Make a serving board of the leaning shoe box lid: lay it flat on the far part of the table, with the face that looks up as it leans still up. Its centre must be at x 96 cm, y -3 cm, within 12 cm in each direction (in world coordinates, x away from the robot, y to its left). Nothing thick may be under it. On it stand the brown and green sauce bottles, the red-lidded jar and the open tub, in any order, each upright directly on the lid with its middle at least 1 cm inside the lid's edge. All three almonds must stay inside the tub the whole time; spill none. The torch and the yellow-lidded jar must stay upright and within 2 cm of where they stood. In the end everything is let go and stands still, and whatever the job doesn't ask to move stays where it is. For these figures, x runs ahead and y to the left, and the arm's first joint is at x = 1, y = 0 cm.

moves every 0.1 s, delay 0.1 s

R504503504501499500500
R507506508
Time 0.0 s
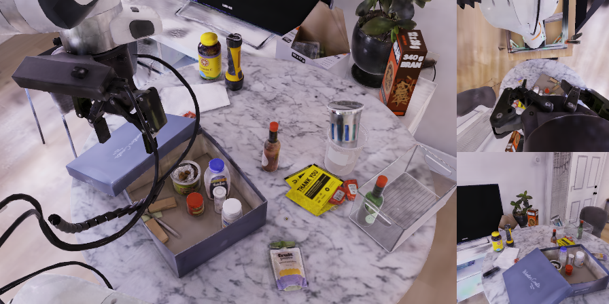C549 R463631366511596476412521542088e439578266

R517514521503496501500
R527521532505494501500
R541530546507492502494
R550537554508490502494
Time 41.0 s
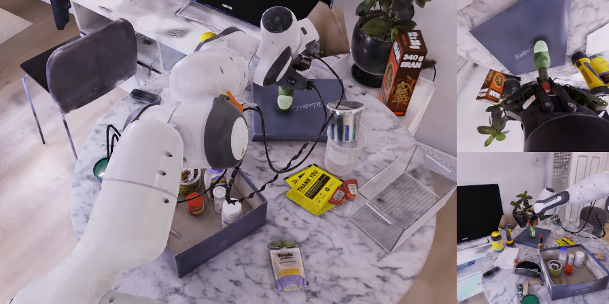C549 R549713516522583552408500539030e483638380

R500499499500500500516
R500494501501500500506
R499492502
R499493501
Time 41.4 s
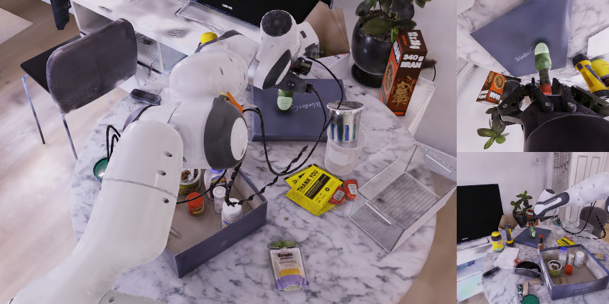C549 R549715515523583551408501539050e483638380

R499494501
R499495500
R499496499
R499499499
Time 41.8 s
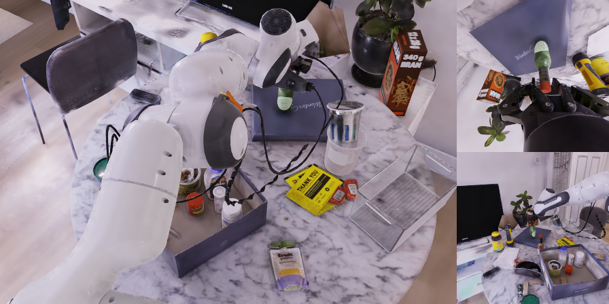C549 R549713515523582552408501539050e483637380

R499501498
R497497495
R496492491
R491476482
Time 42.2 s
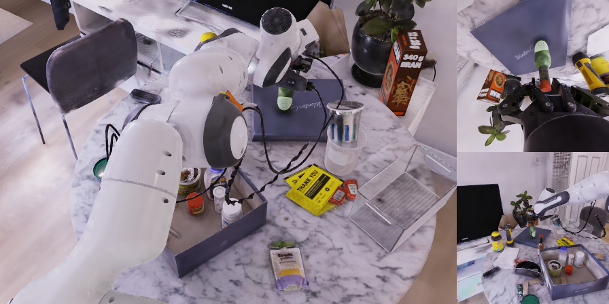C549 R550713515523582552408500540050e483636379

R486463474
R476461461498497501500
R467465451496495502500
R454475438494493503500
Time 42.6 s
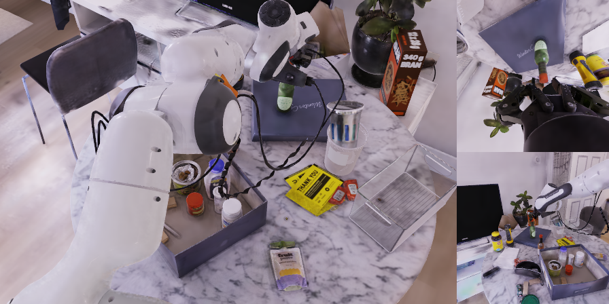C549 R547704510523582552408501540050e479623377

R444484429493492503500
R434489423493491503500
R429491420493490503500
R426491422493490502505
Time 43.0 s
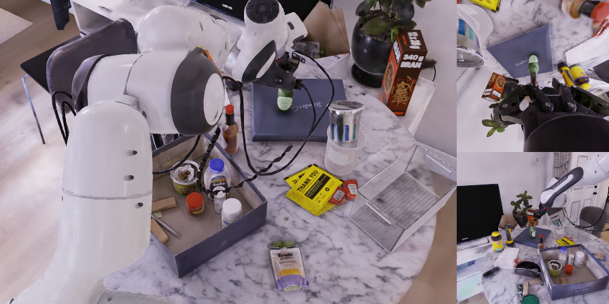C549 R533699494518586548406500535050e472602368

R426490424493490502505
R433490434494491501505
R441491443495492501500
R458497461497494500500
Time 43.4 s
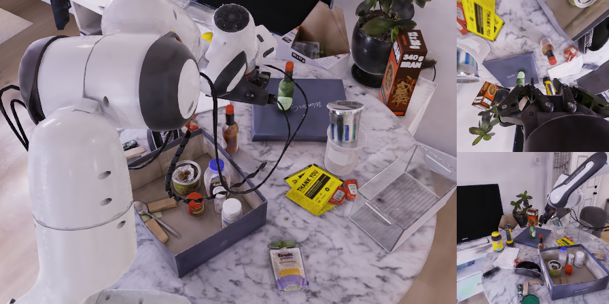C549 R511698475510590542403499526055e466587355

R473504475498496499500
R489509491
R499513503
R504508509
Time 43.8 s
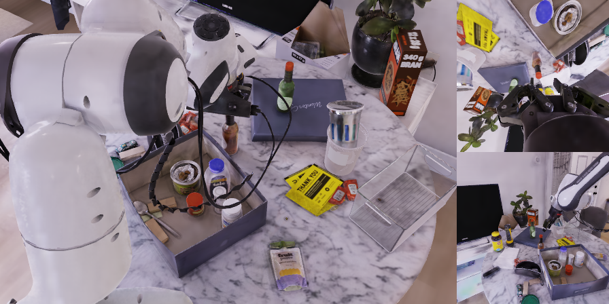C549 R500700465507592539402499521056e463581348

R506504513
R507501514
R507500514503501499500
R506500514503501499500
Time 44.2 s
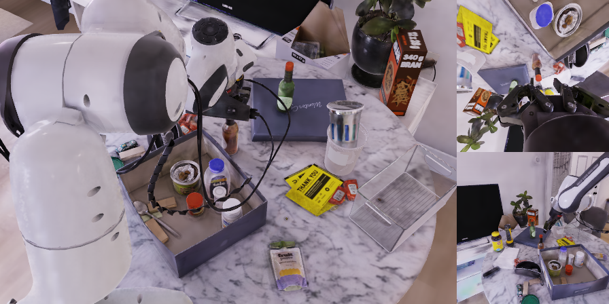C549 R500702464508592538402499521056e463581349

R506500514
R506501513
R505501511
R504500509
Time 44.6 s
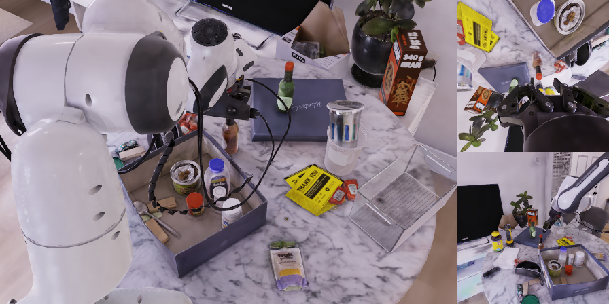C549 R501702466509591540402500521056e463582349

R502500506
R500499503
hold
R499499499
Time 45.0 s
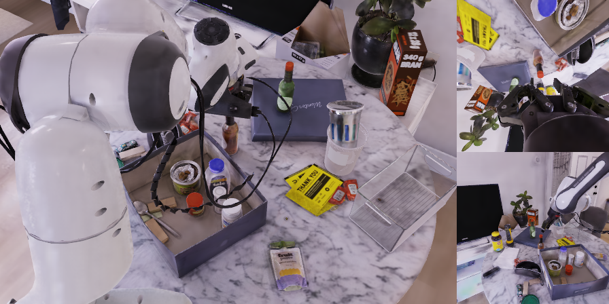C549 R502702468509591541402500522056e463583351

R499499498
R499499498
R499500498
R499500498
R499500498
R499499498
R499500498
R500503499
R500507501
R502519505
R504530510
R507538516
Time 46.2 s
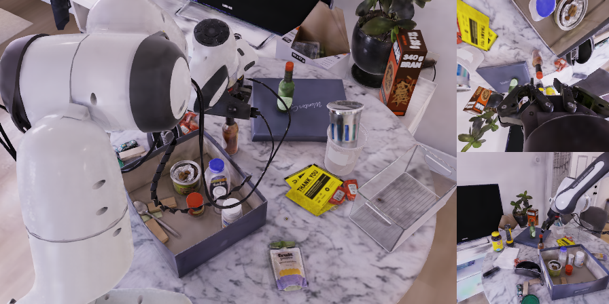C549 R501704468508591540402499522056e464584352

R509543521
R509542524
R508540525
R507531522
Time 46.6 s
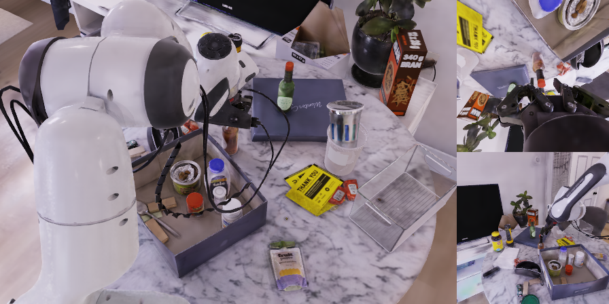C549 R502715471508592539402499522056e465590359

R506523519
R506513515
R505506512
R504502509501499499460
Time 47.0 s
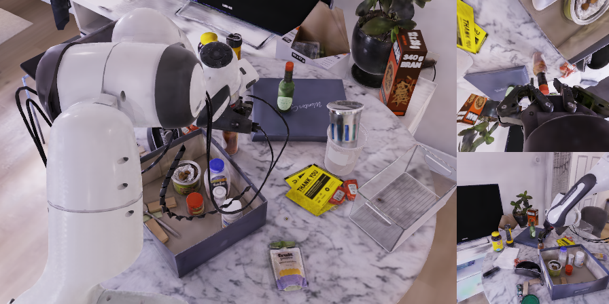C549 R503722474508592539403499522056e467596364

R503500507501499499460
R502501505501499499460
R502501505501499499460
R502502504501500499468
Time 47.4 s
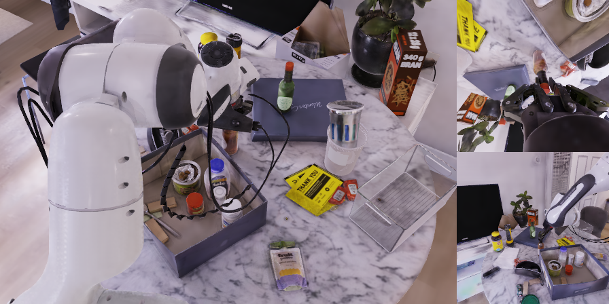C549 R503722476508591540402499522029e467596364

R502502503500500499475
R502502502500500499475
R501502501500500499475
R501502500
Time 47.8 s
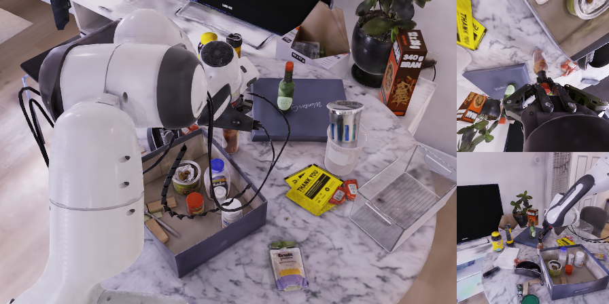C549 R504722477508591540402499522025e467597365

R501502499
R500502498
R500502498
R500498498
R500494498
R500494498
R500494498
R500494498
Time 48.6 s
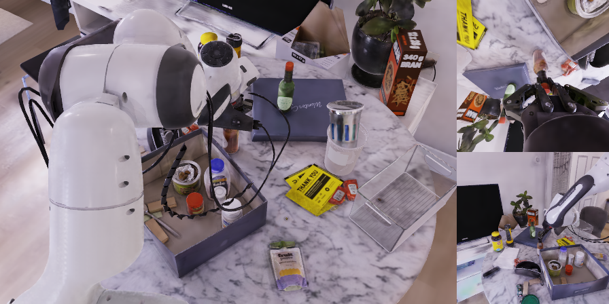C549 R504722477509591540402500521025e467597365

R500494498
R499494498
R498494498
R498494498
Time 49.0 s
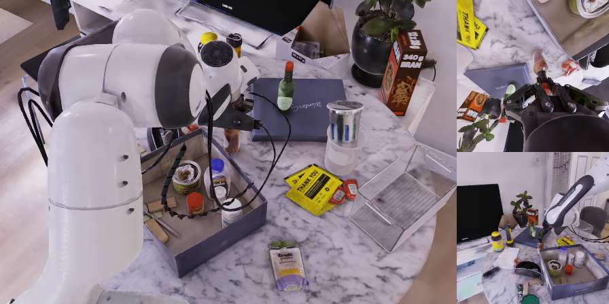C549 R505722477510591540402501521025e467597365

R498494498
R498495498
R498495498
R498495498
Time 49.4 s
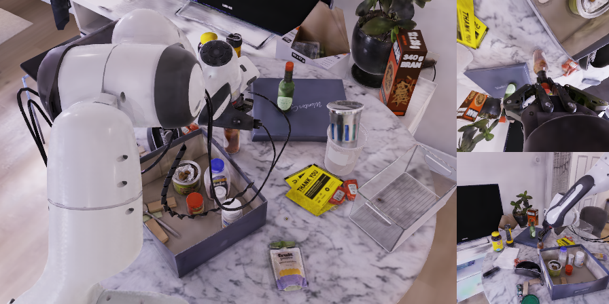C549 R504721477510591540402501521025e466597365

R499496498
R499498498
R500500498
hold
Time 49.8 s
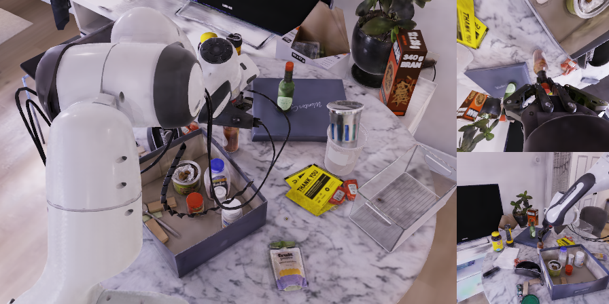C549 R504720477509591540402500522025e466596364

hold
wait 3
R502495502
R503491503
R507477506
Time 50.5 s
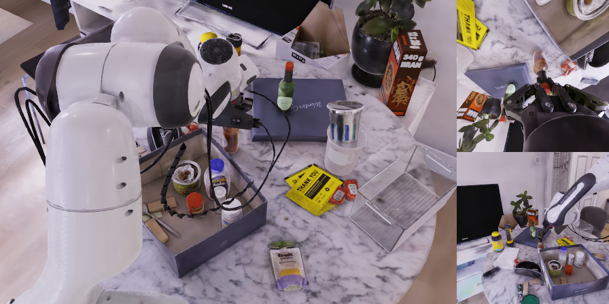C549 R504720476509591540402500522025e466596364

R510465509
R516452517500503501490
R519444524500506501490
R526443537500511501490
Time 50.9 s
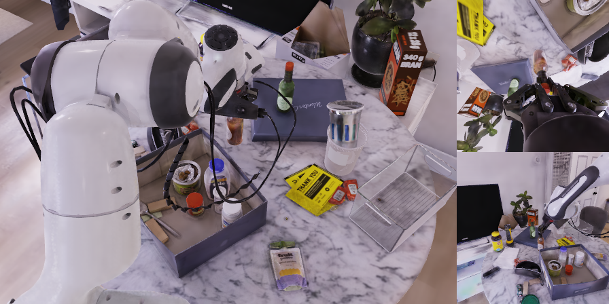C549 R508710478510591539403500523025e466593361

R530446547501515500490
R536459558501518500490
R541473566500520499490
R541496569500519498490
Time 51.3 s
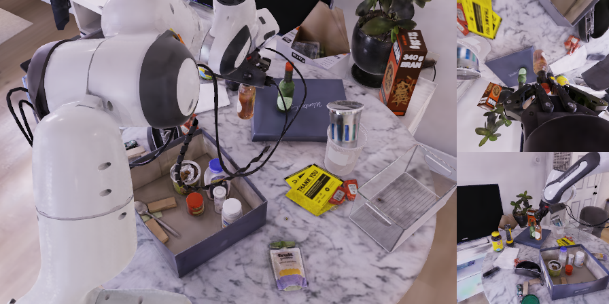C549 R517692487514591538408498538025e466593361

R540515571500517497490
R532533563500513497490
R527543556500509498490
R520554543500506498490
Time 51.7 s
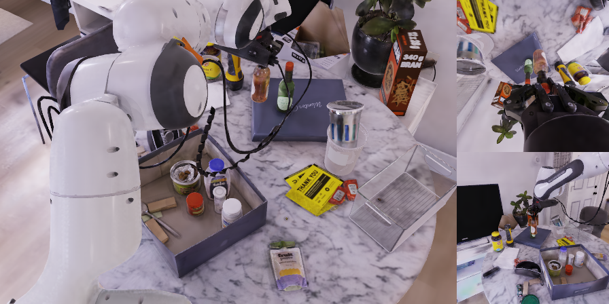C549 R527691501521592534416499554025e468606371

R514559533501503498490
R508556525
R503550520
R501536519503499500490
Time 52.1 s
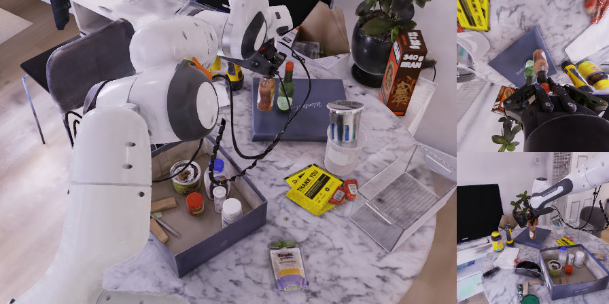C549 R532706506524592531419502558025e471621378

R500527517504499500490
R500517516504499500490
R500511515504499501490
R500508514503499501490
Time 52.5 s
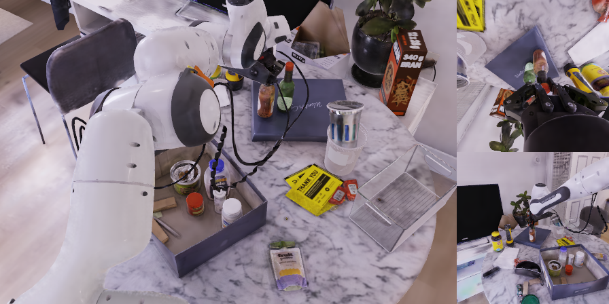C549 R532712507525592530419502559025e472626380

R500508513503498501490
R499509512503498501490
R499511511503498501490
R499509510
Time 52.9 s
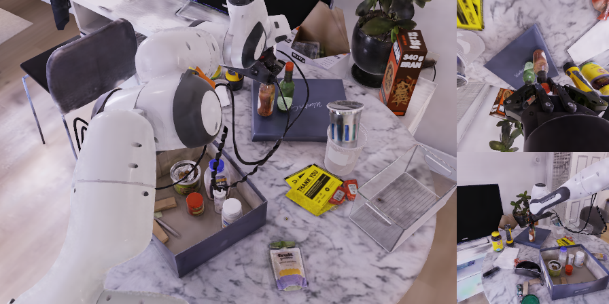C549 R532712508524592531419501559025e473627380

R500505509
R499502506
R498502504
R497502502
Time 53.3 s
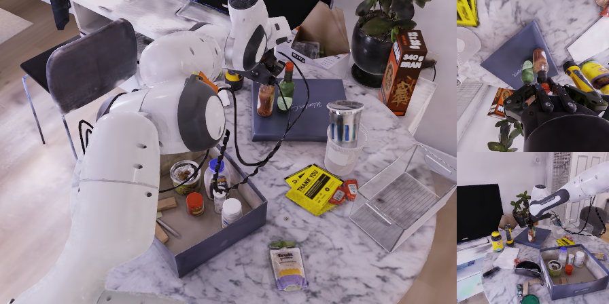C549 R533714510524591533419500558025e474630380

R497502500
R497502499
R498502499
R498502498
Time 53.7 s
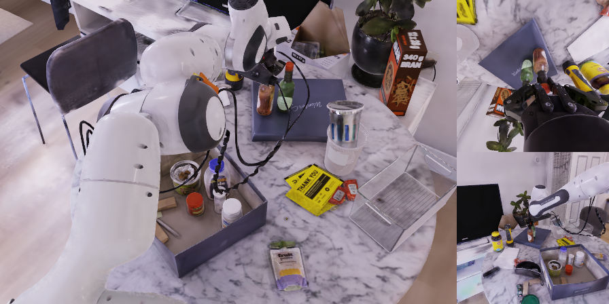C549 R532714511524591534418500557025e474630380

R498502498
R498502498
R498502498
R498502498
R498502498
R498502498499501500525
R498502498499501500525
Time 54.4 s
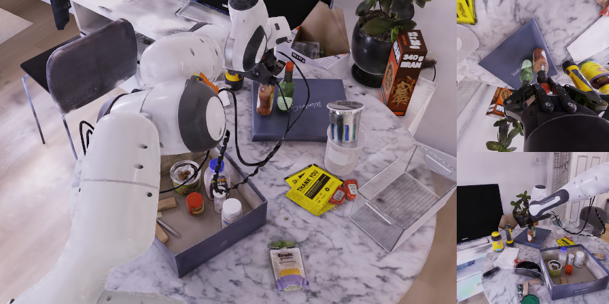C549 R532714511524591534418500557025e474630380

R498502498499501500525
R501499498499501500516
R504496498499501499506
R505494498
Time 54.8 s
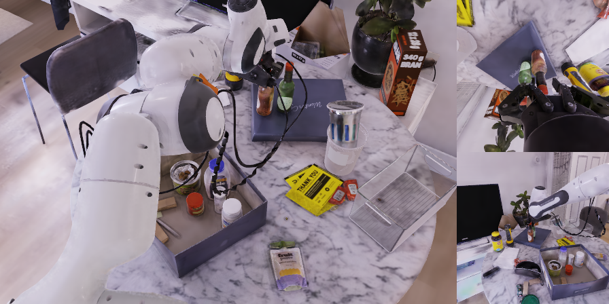C549 R531716511523591534418499557050e474631381

R505494498
R504495498
R502495499
R500496499
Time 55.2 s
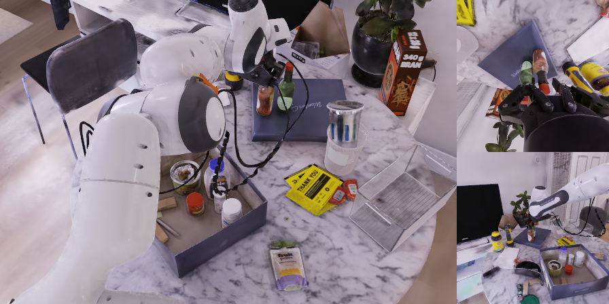C549 R532715510524591534418500558050e474631381

R499497499
R499499499
R497493496
R496487494
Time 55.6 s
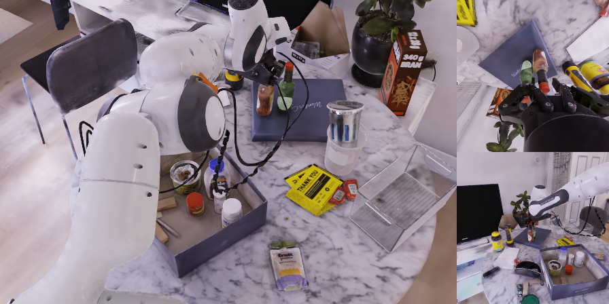C549 R532714510523591534418500558050e473630380

R491472486
R486459477499499500500
R474462462499495500500
R464469450498492499500
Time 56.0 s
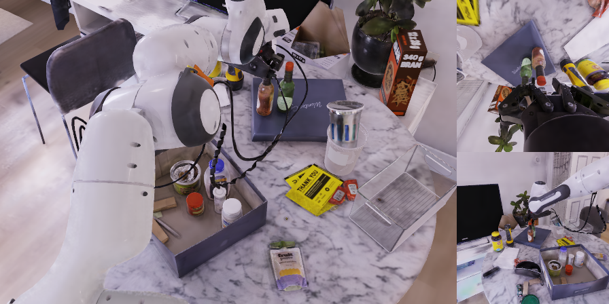C549 R530706510524591534418500558050e471623379

R450489434498486498494
R439506422498481497494
R432519412497478497493
R428531401495477498500
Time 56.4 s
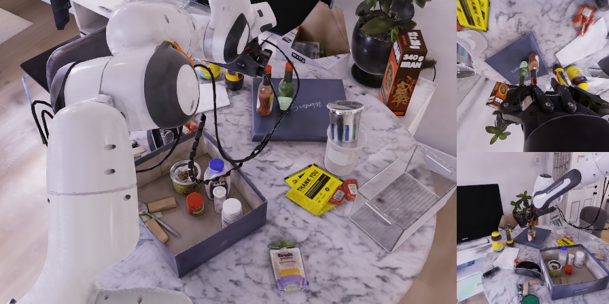C549 R518698499523590537412502548044e464605371

R428539395495476498494
R429536397496476497500
R431529405498475497493
R432524412500475497500
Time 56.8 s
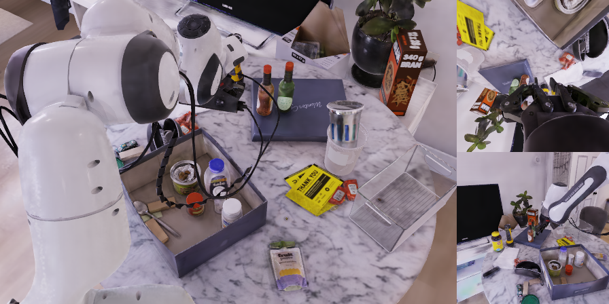C549 R498710475517592536405506529037e459590359

R434523417500476497494
R437524420501476496500
R440525426501477496494
R443526431502478496500
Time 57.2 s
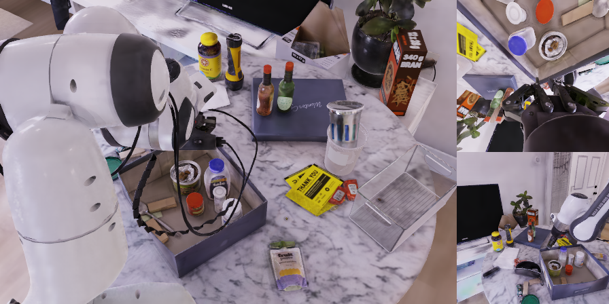C549 R478720452511593536401509508030e456583351

R455525447502481497500
R465525461502485497500
R481521482503489498500
R492520498503493498500
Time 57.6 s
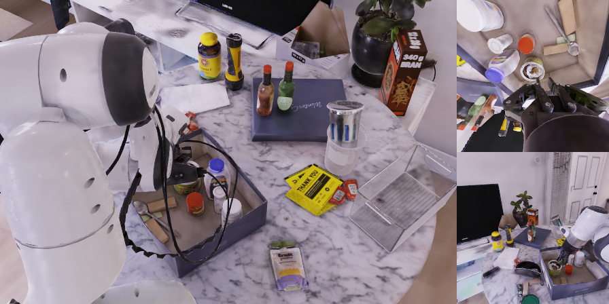C549 R464730435507593536401510492028e454583350

R498515506503495498500
R501510508504496499500
R502505510504496499500
R502502511504497499500
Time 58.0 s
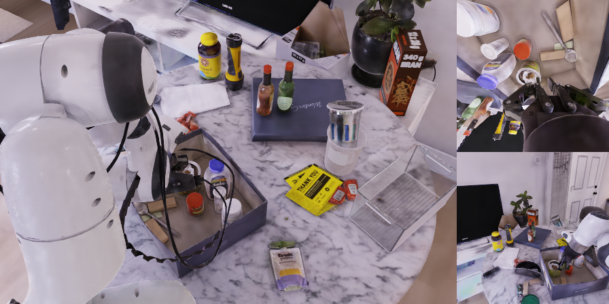C549 R462734433506593536401511489028e453584352

R502500511504497499500
R501500511504497499500
R501501508503497499500
R501502505
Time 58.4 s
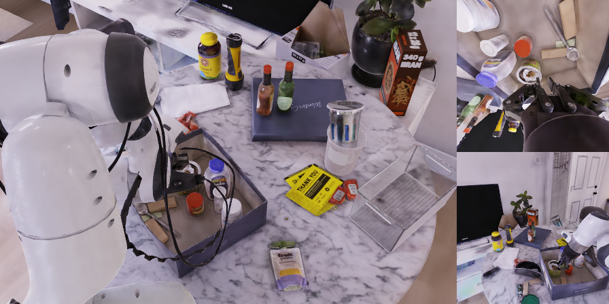C549 R462733434506592538401512488028e453585353

R500502503
hold
hold
hold
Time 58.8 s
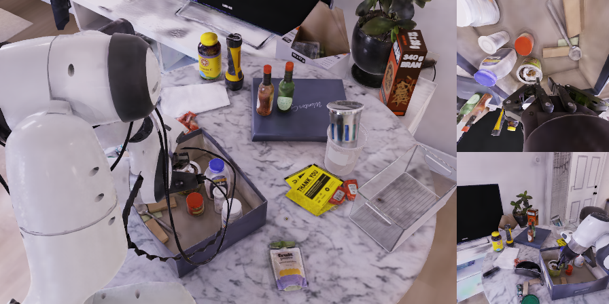C549 R462734435506592539402512487028e454586355

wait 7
R501502501
R501505503
R501512507
R502519511
R502525513
R503529514
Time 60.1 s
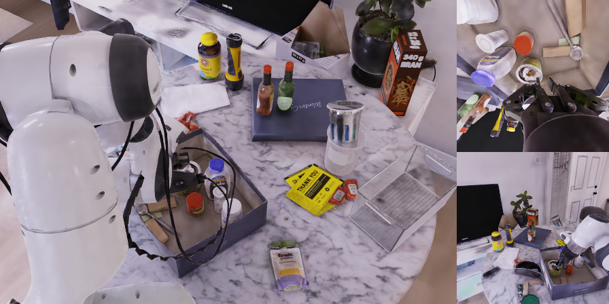C549 R462736436506592539402512486028e454588356

R502527513
R501524512
R500516509
R500510507
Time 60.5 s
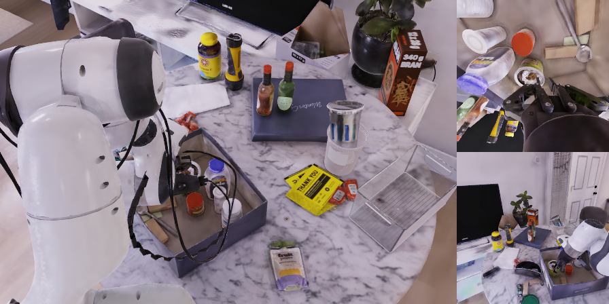C549 R463742439506592539402513486028e454593361

R499506505
R499504504
R499503503
R500503502
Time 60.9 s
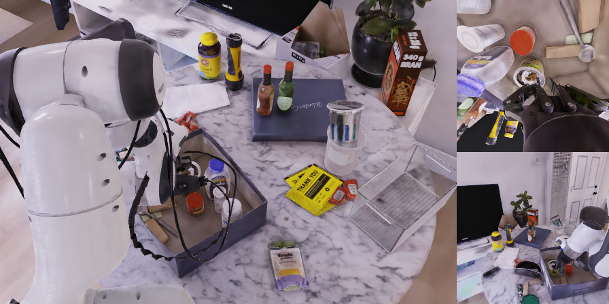C549 R463743440507592539402513486028e454594363

R500503502
R500503501
R500502501
hold
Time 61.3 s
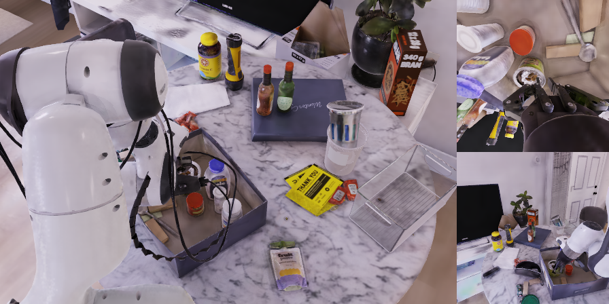C549 R463744440506592539402513486028e454595363

hold
hold
R500499500500500500472
R500499499500500500472
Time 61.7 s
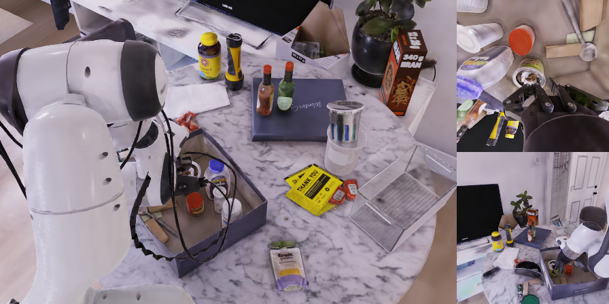C549 R463745441506592539402512487026e454595364

R500495499500500500475
R500491499500500500486
R500491499499500500493
R500491499499500500494
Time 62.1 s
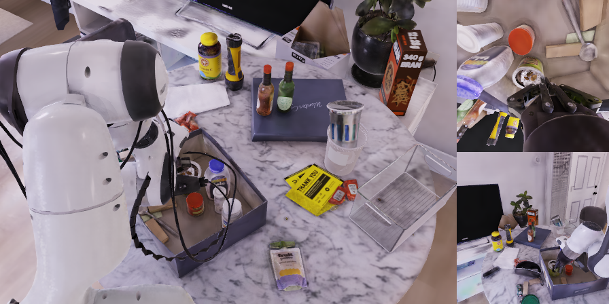C549 R463744441506592540402512487007e454595364

R500492499499500500494
R500492498
R500493497
R500494497
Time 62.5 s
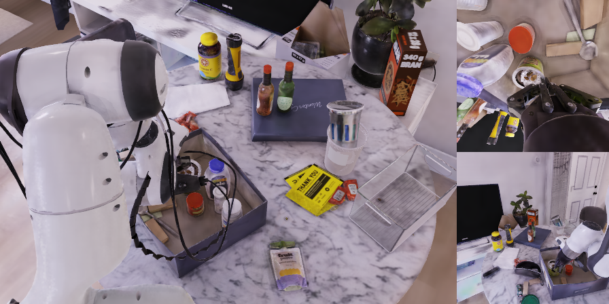C549 R463744441506591540402512487007e454595363

R500496495
R500497495
R500499495
R501500496
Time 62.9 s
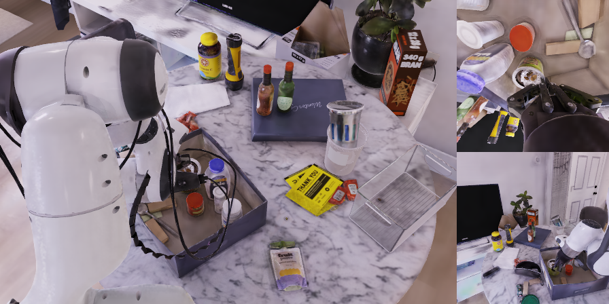C549 R463742441506592539402512487007e454594362

R501501497
hold
hold
hold
